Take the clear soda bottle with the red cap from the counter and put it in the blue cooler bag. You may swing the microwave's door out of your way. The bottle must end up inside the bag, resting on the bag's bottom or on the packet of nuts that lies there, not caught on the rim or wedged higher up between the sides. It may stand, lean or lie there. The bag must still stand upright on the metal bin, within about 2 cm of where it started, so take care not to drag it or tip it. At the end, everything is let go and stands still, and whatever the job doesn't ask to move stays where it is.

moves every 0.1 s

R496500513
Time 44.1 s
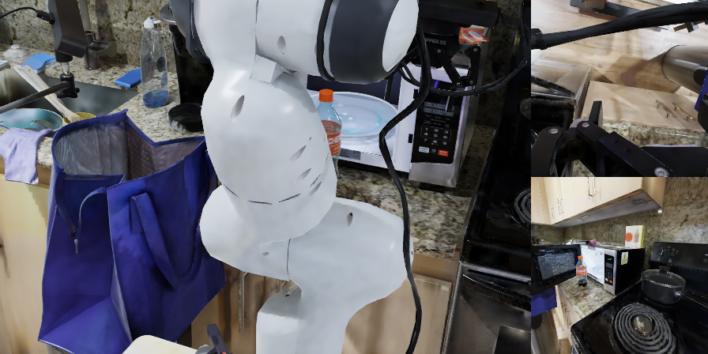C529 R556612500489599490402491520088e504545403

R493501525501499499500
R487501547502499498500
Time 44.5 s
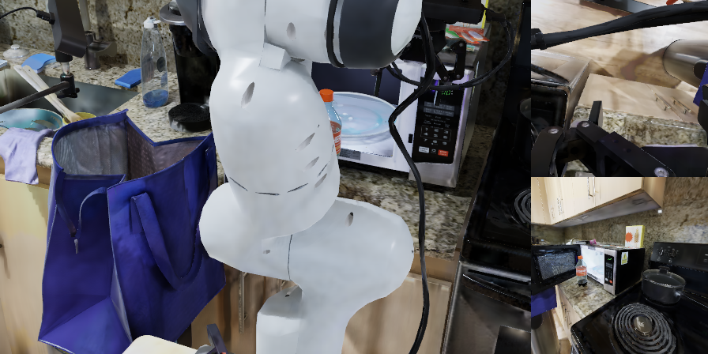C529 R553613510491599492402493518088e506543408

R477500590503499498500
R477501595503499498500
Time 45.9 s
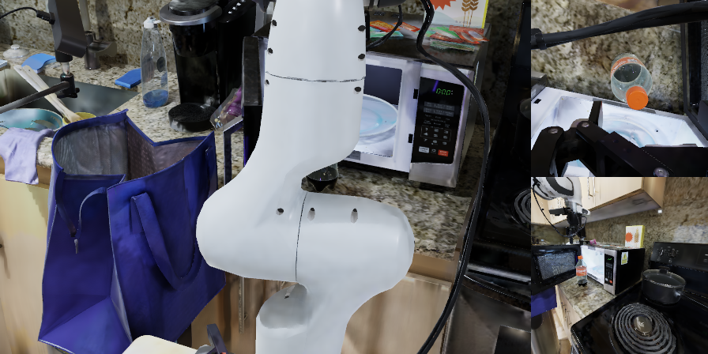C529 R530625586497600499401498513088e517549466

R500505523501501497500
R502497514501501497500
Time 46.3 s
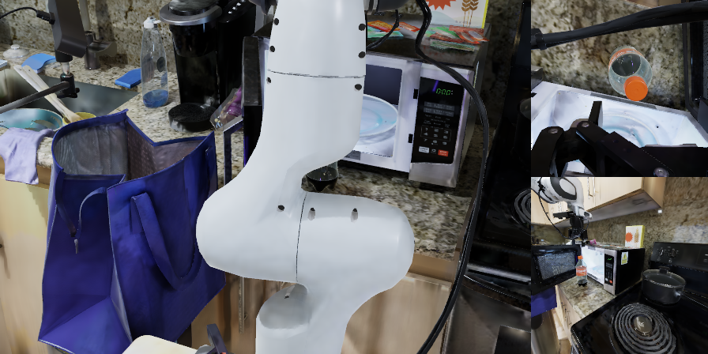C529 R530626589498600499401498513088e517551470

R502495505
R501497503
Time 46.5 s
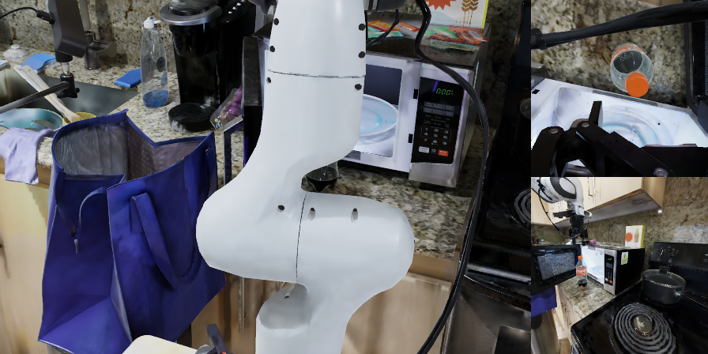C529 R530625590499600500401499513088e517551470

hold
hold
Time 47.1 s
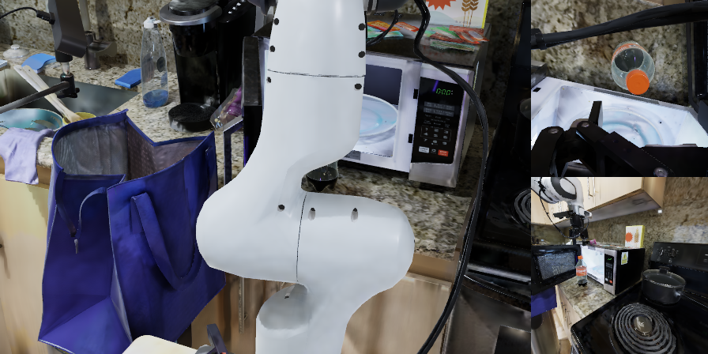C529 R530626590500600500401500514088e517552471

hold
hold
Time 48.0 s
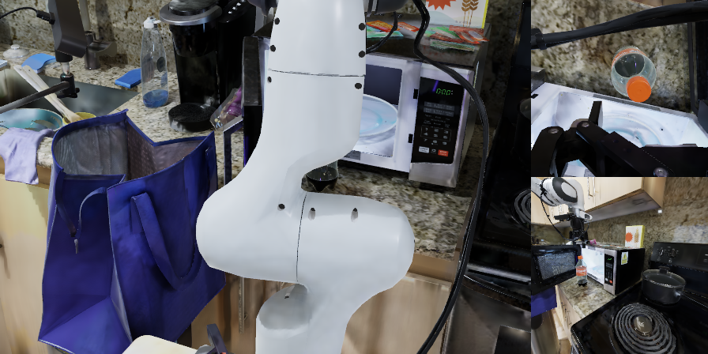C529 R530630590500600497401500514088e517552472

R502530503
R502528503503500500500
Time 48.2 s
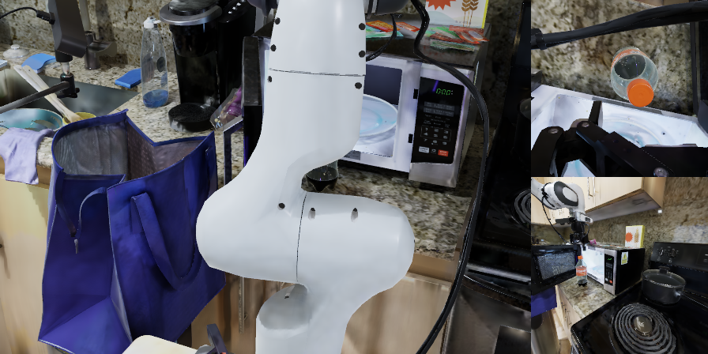C529 R530634590500600497401500514088e518553473

R502524502503500500500
R502521501503500500500
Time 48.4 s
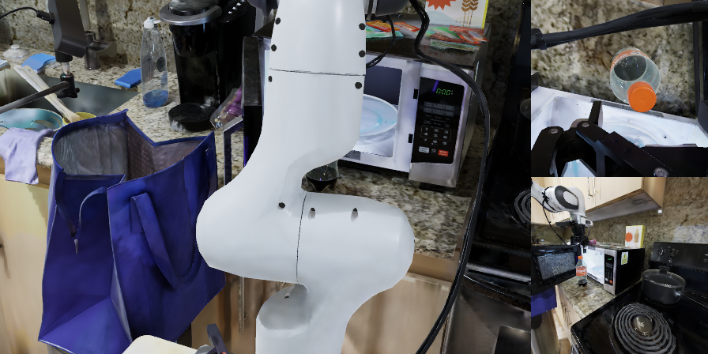C529 R530637590500600497401500514088e518553473

R502517501503500500500
R502515501503500500500
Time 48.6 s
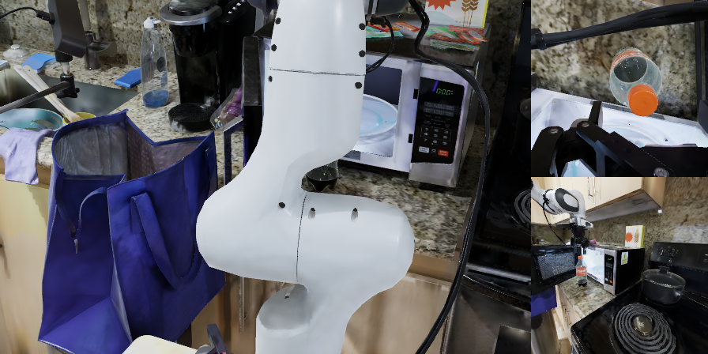C529 R530639590500600497401500514088e518554474

R502514501503500500500
R502513501503500500500
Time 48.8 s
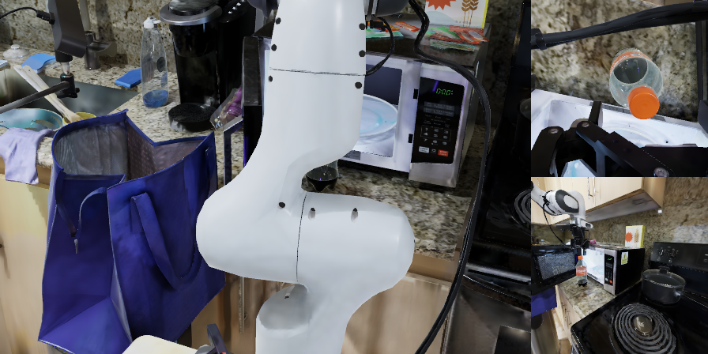C529 R530641590500600497401500514088e518554474

R502514501503500500500
R502511501503500500500
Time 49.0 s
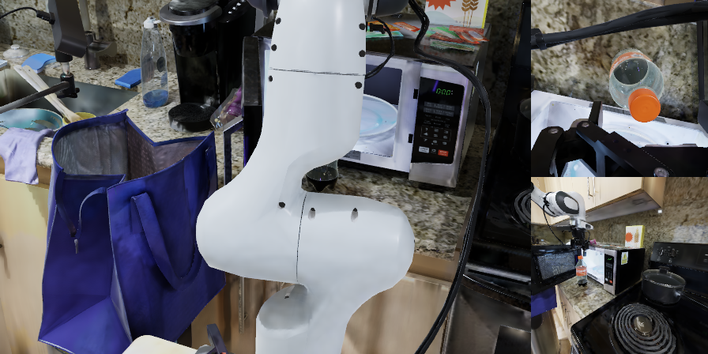C529 R530642590500600497401500514088e518554474

R502509501503500500460
R503506501504500500460
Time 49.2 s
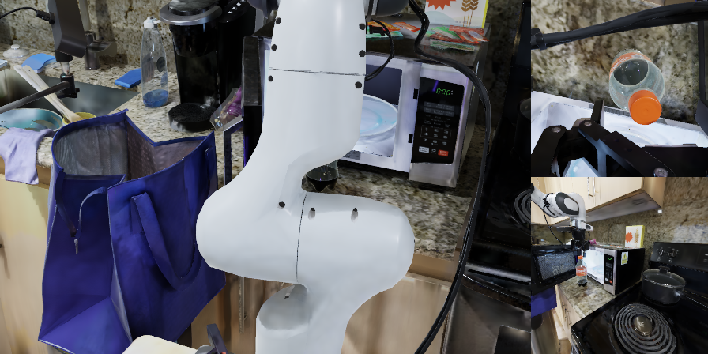C529 R530643590500600497401500514080e518554474

R503504502504500500460
R502504501503500500460
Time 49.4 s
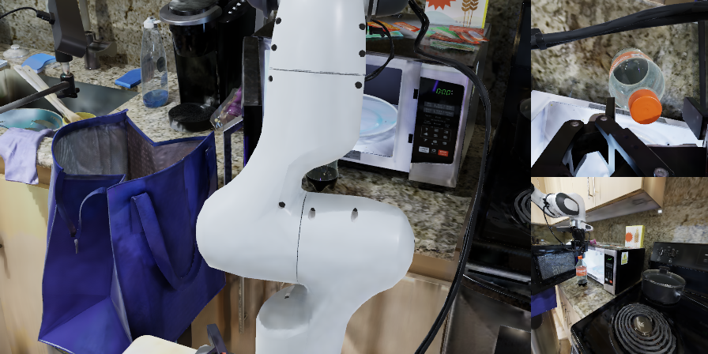C529 R530643590500600497401500514065e518554474

R502503500503500500460
R502503499502500500460
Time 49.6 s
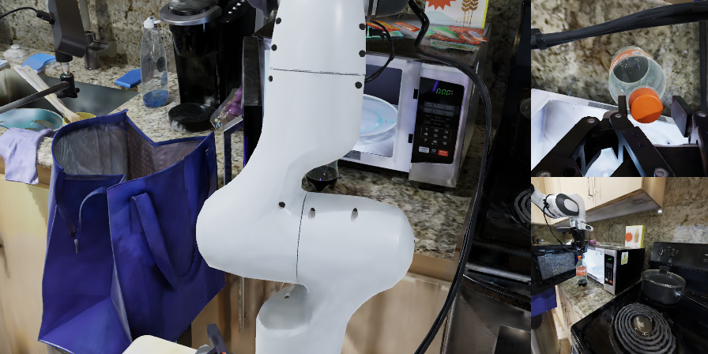C529 R530644591500600498401500514046e518554474

R502501498502500500460
R502499497501500500464
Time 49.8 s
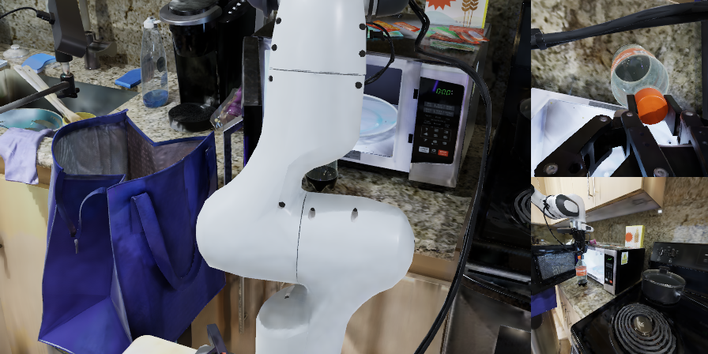C529 R530645591500600499401500514030e518554474

R500497497501500500471
R500498497500500500471
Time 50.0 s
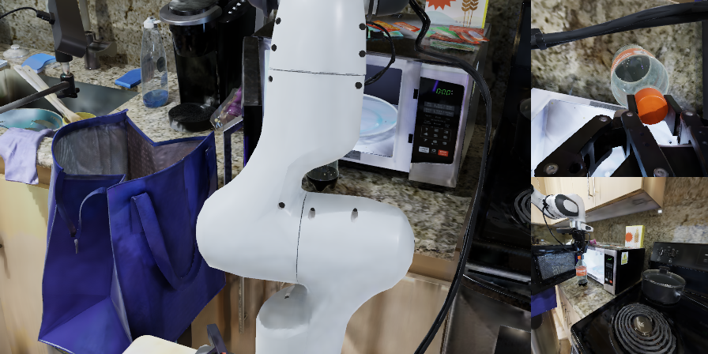C529 R531645591500600500401500514030e518553473

R499498498500500500471
R500498500
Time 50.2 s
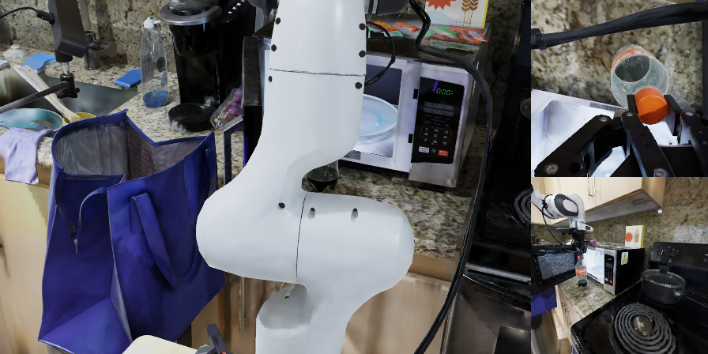C529 R531645590500600500401500514030e518553473

R500498501
R500498501
R499498501
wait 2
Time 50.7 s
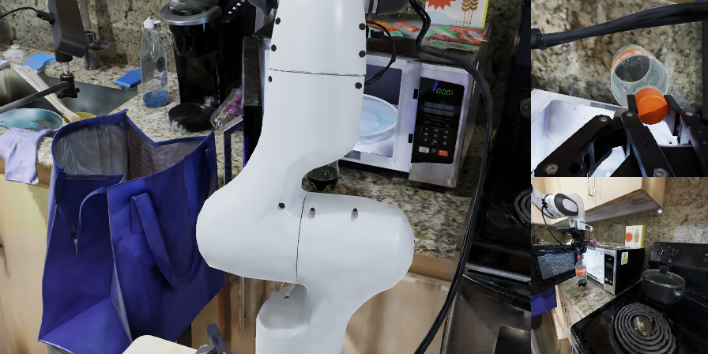C529 R531644590500600500401500514030e518553473

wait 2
R499490501
R499480500
R498464495
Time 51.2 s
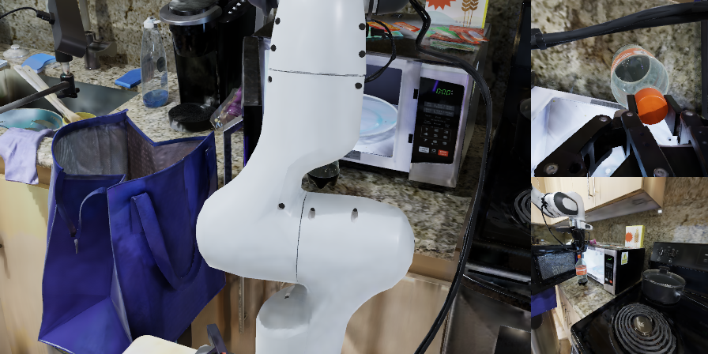C529 R531642591500600501401500514030e518552472

R497452489
R496449474498495501490
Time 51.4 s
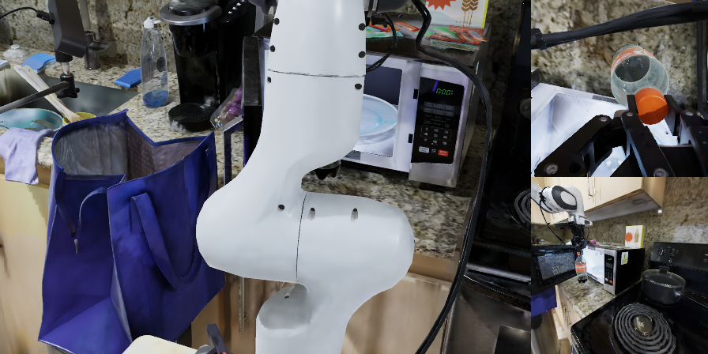C529 R531635590501600501401500514030e517551470

R495451461498491501490
R493458443498486501490
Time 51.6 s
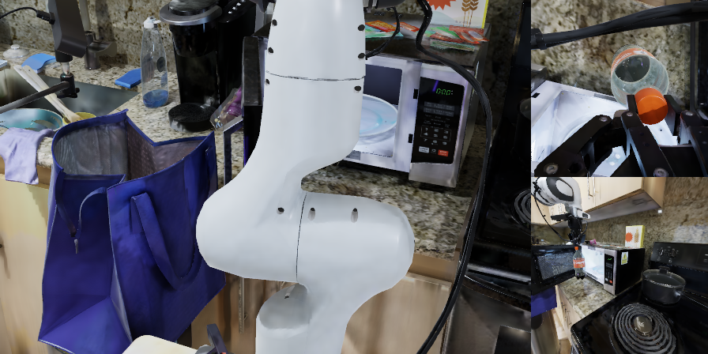C529 R530627586501600501400501509030e516549465

R493465427498483501490
R492470414498481501490
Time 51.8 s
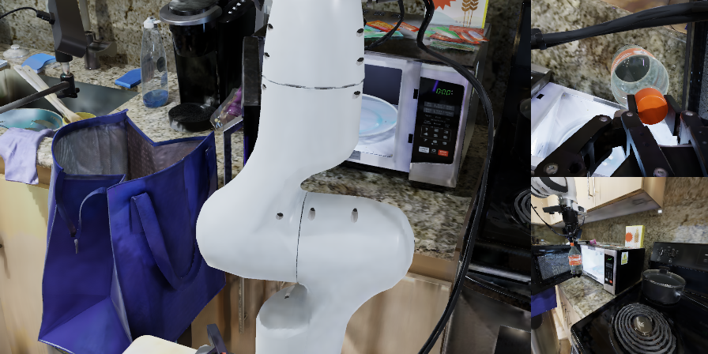C529 R530623580502600501400502503030e515546460

R492472407498481502490
R491472403499480502490
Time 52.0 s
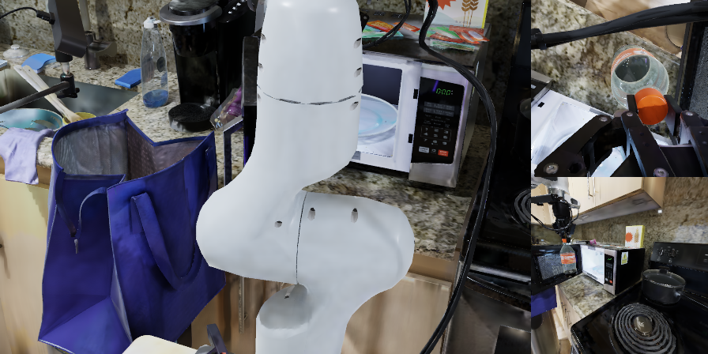C529 R529617566502600500400502491030e513542446

R491472403499480502490
R489472404499480502490
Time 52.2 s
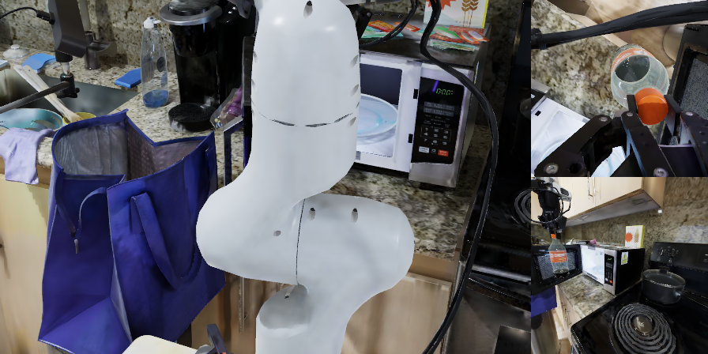C529 R529612553502600500402502481030e511540433

R487472406500479502490
R478473412500477502490
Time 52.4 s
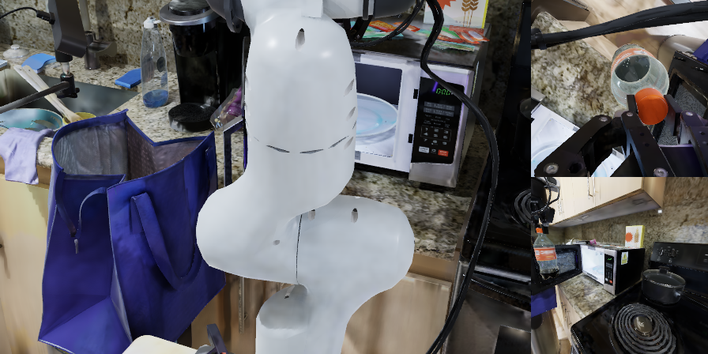C529 R528608540502600499404502471030e509541421

R469474417500476502490
R455477428500478502490
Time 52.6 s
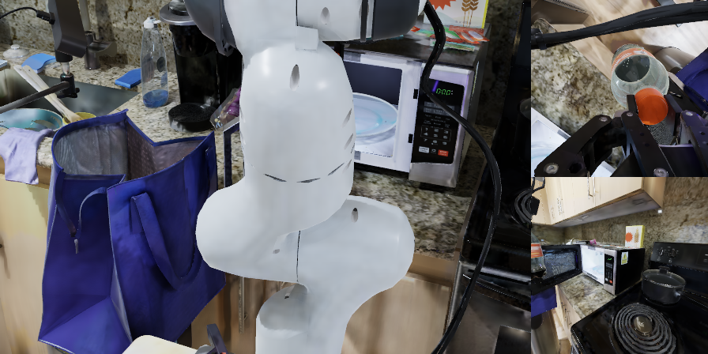C529 R524603528502600499408501460030e508543410

R445480439500481502490
R436484453500484502490
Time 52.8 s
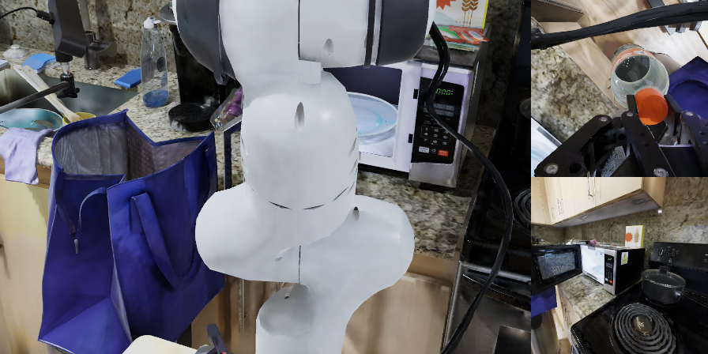C529 R519601521501600500412501453030e507545402

R431487463500485501490
R427490476500485501490
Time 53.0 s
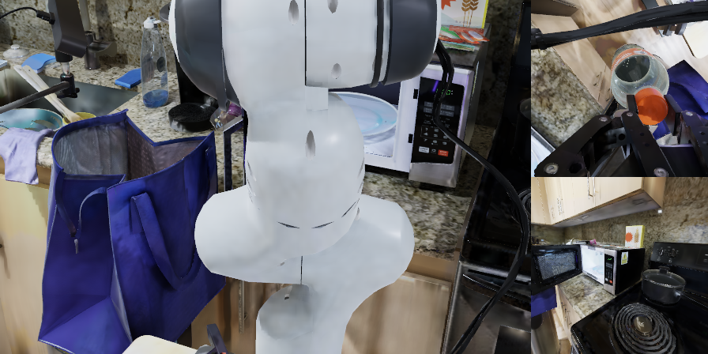C529 R506598514500600501417501445030e507548395

R425492485499486500490
R425493498499486500490
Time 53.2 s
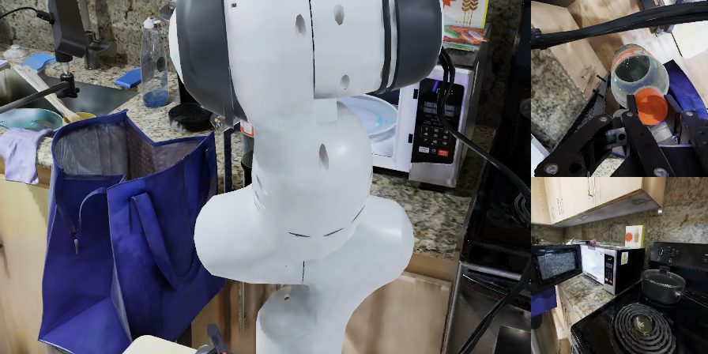C529 R496597511500600502422501438030e508549393

R425494508498486500490
R427494525498485500490
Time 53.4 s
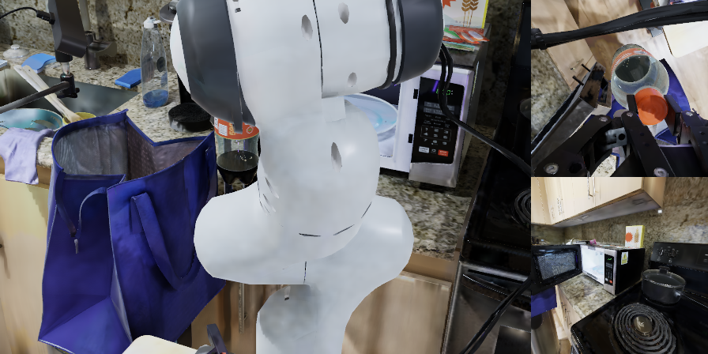C529 R486597511501600502427502432030e508548394

R429494541498483501490
R434496559498483501490
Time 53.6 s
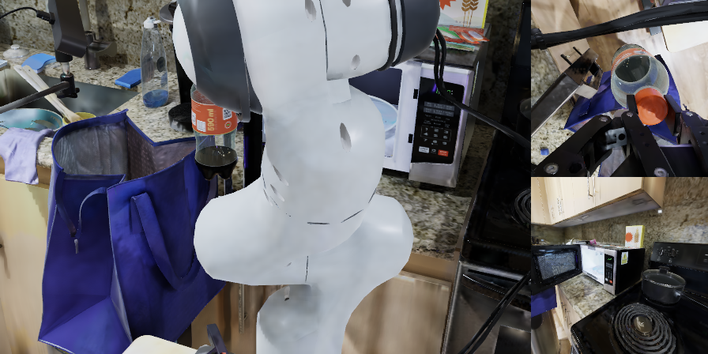C529 R476596514502600503433503426030e508546399

R438499570497482502490
R443501576496482502490
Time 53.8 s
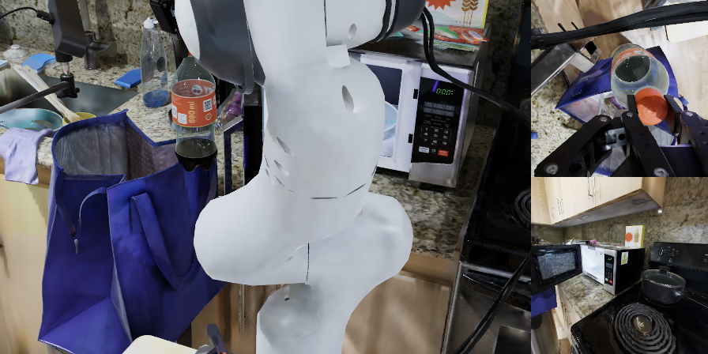C529 R468597522501600502439502421030e507543408

R447502579497482501490
R453501574497483500490
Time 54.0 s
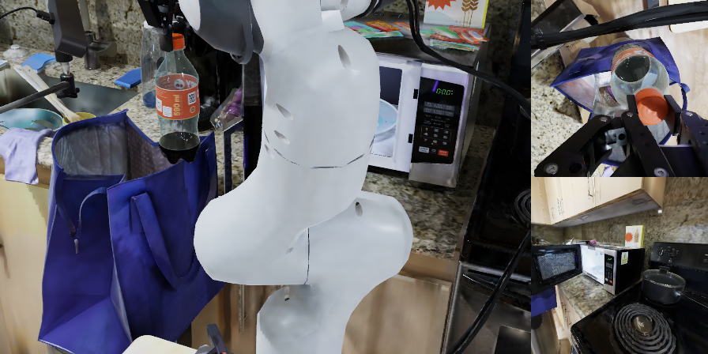C529 R461598531500600501446501416030e506541419

R458500568498485499490
R467498555499488499490
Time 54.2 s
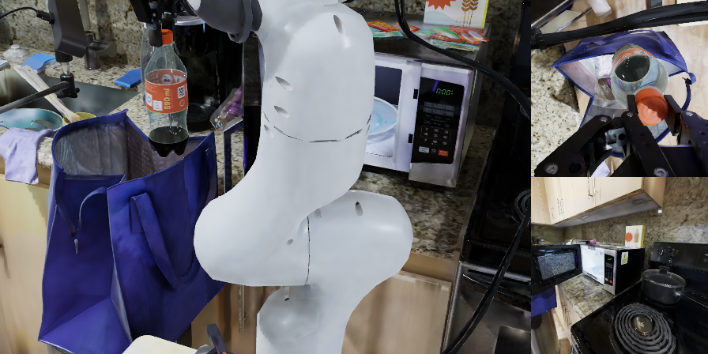C529 R456598539500600500452500412030e505540429

R474497544500490500490
R483496530500494500490
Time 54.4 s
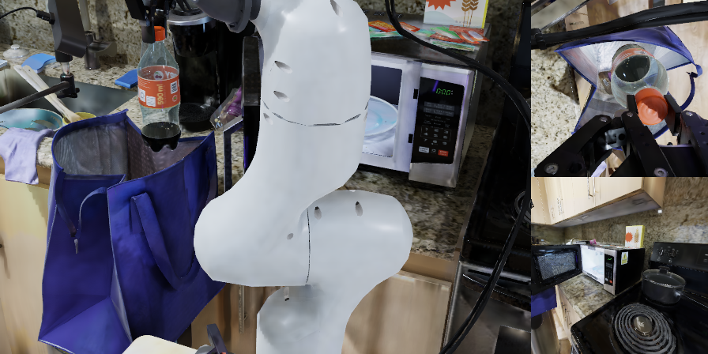C529 R452599544499600500455499411030e504541436

R489495520500496499490
R493495513500497499490
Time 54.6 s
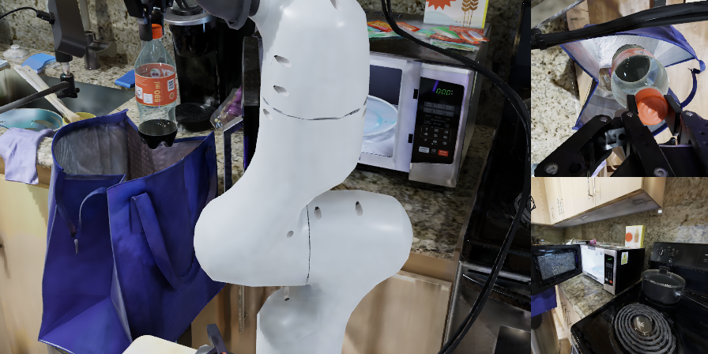C529 R451599546499600500456499410030e504541438

R495495509
R497496507
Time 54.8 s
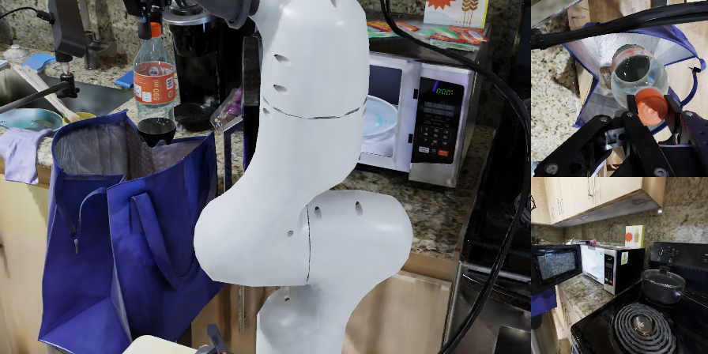C529 R451598547499600500457500410030e504541439

R498497507
R498499505
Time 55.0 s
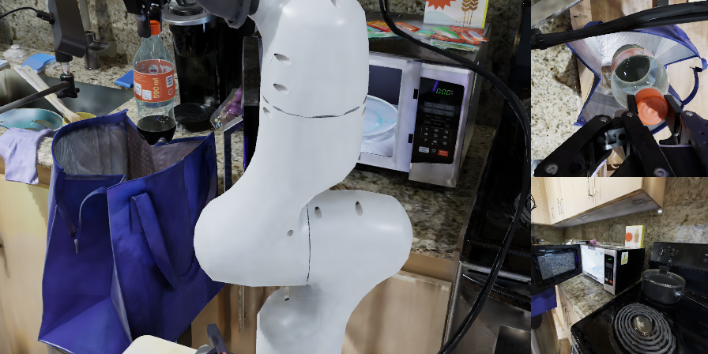C529 R451598547499600501458500409030e503541440

R499500504
hold
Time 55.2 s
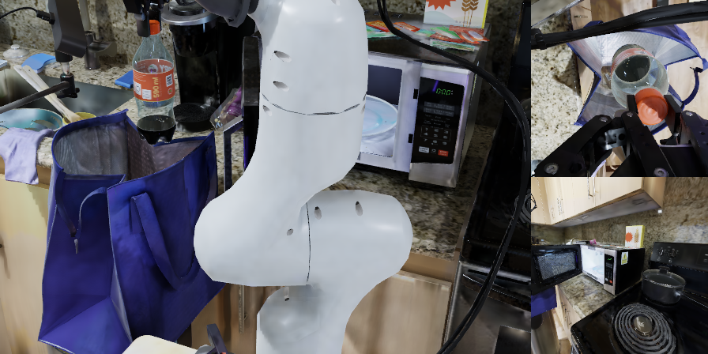C529 R450598548500600500458500409030e503541441

hold
hold
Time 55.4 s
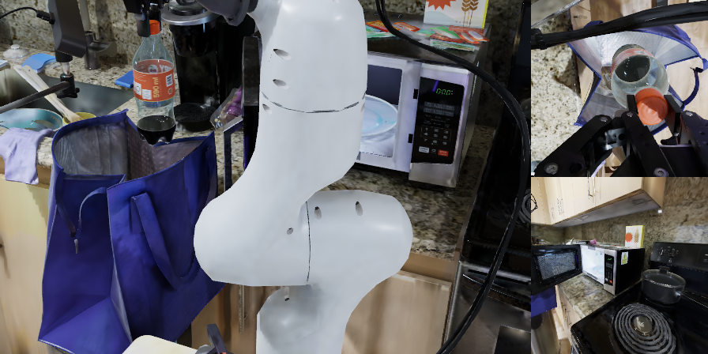C529 R450598549500600499458499409030e503542442

R501499498
R501499498
